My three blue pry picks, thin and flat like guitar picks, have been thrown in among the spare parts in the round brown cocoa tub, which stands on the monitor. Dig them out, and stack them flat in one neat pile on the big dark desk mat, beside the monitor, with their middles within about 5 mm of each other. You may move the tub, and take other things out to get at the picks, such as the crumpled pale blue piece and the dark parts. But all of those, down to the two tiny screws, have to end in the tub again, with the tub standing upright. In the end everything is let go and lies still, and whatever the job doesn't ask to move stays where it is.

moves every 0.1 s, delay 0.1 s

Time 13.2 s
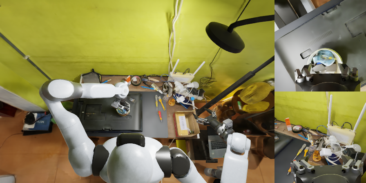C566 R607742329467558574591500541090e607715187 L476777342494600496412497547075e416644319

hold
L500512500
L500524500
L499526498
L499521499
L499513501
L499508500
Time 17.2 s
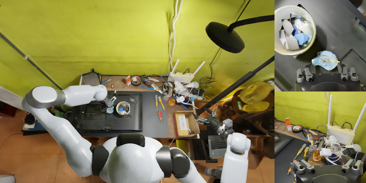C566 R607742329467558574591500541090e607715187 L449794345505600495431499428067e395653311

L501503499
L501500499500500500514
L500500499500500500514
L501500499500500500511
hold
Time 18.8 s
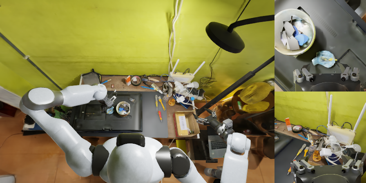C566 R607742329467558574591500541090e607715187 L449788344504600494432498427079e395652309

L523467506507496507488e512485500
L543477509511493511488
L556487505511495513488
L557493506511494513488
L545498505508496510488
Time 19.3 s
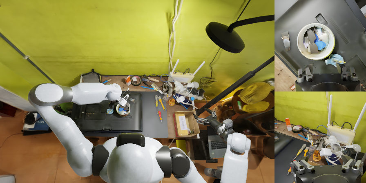C566 R607742329467558574591500541090e607715187 L465775347487599508441499419062e408644313

L532500506506498506488
L514501505503499503488e527495506
L506500503501500500488e513494500
L499498505501500500492
L500499504
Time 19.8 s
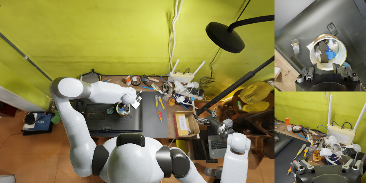C566 R607742329467558574591500541090e607715187 L475775348478597514444499417043e426642321

L500499503
L500499503
L500499503
L501500502
hold
hold
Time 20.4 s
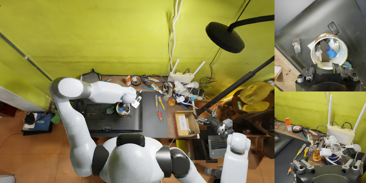C566 R607742329467558574591500541090e607715187 L475775349478597514444500417041e426643321

hold
L506505494497491495494
L513509488494482490494
L512519490494480488495e493508503
L507527495496481489500e491513505
L499526496497488494500
L497521497498496499500
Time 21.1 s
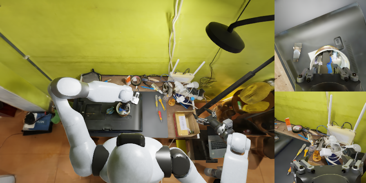C566 R607742329467558574591500541090e607715187 L480783345493600503469501405035e423646323

L499513498e516496503
L500508498e521488500
L498502502
L498500502
L499500500500500500494
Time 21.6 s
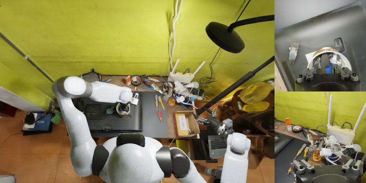C566 R607742329467558574591500541090e607715187 L480788345493600502470499404035e427647324

L500500500500500500494
L500500499500500500488
L500500499500500500488
L500500499500500500488
L500500500500500500488
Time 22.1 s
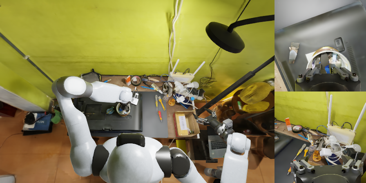C566 R607742329467558574591500541090e607715187 L480788345493600502470499404023e427647324

L500500500500500500494
L500500500500500500494
L500500500500500500494
L500500500500500500504
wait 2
L500485500
L500471500
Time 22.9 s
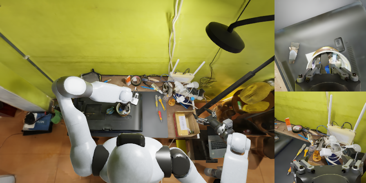C566 R607742329467558574591500541090e607715187 L480787345493600501470499404022e427645323

L499463503
L498463504e505465474
L485471519500502499500e503471477
L470479535501503501500
L459492546501501501500
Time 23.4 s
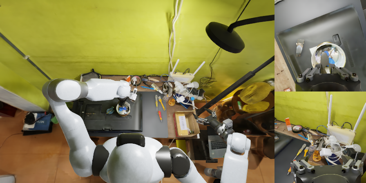C566 R607742329467558574591500541090e607715187 L476772349493600501468499405022e427634314

L458500549
L464512539500500500500
L474519529e486522513
L487535513e489530520
L497548503
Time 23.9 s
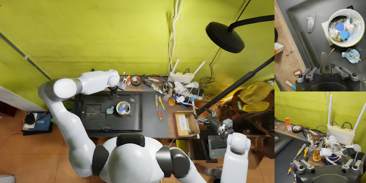C566 R607742329467558574591500541090e607715187 L460776368493600503466500406022e421639316

L501549497
L500542498
L499528500e497522512
L498517499e495516507
L500507500
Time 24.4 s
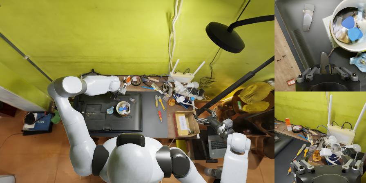C566 R607742329467558574591500541090e607715187 L460795368493600502466500406022e421652325

L500503500
L500501501500501500514
L500501500500501500514
L500501500500500500511
hold
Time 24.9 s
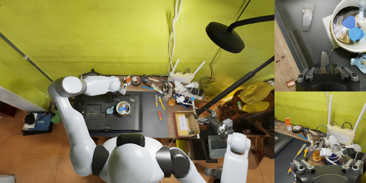C566 R607742329467558574591500541090e607715187 L460796368493600502465499406033e420653325

hold
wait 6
L501487499500503499500
L501475499500506499500
L504462492500514499500
L509457483499520498500
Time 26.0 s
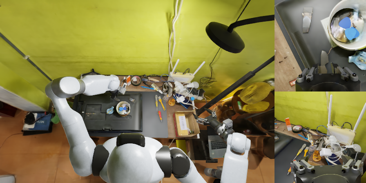C566 R607742329467558574591500541090e607715187 L460790367494600502459500409035e419649322

L517462468498524498500e486475476
L522469458498525498500e486481479
L525483454497523498500
L522492460498520498500
L515501471499514499500
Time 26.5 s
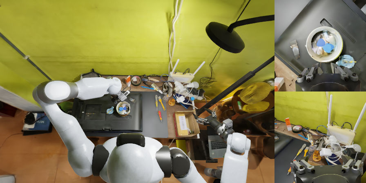C566 R607742329467558574591500541090e607715187 L470775351499600501426500432035e415639314

L509504481499510500500
L504503490499505500500e498504502
L502501495e496504501
L499500498
L499500498
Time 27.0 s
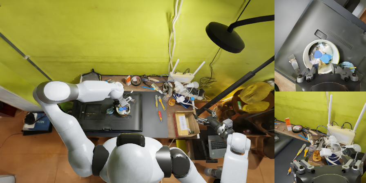C566 R607742329467558574591500541090e607715187 L473776345500600500419500441035e415639314

L499500498
L499501498
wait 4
L500512500500502500500
L500524500500504500500
L500529499
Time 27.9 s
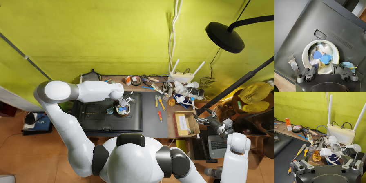C566 R607742329467558574591500541090e607715187 L473779345500600500418500443035e415640315

L500526500
L500517501
L500509501e498510506
L501505502e497507503
L501504501
